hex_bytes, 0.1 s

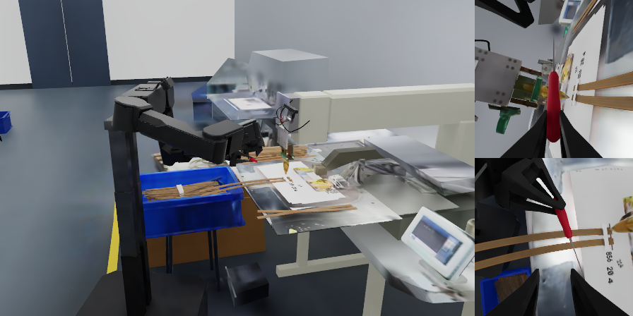R 65 623 1745, 7 86 51, 97 -17 15, 34. L 63 680 1845, 92 7 -38, -18 95 -27, 13. Camera 776, 0 34 94, 100 0 0

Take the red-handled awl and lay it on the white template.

7D67A581778482A8C7A7F77D7E27ED7C573B6D1FFF
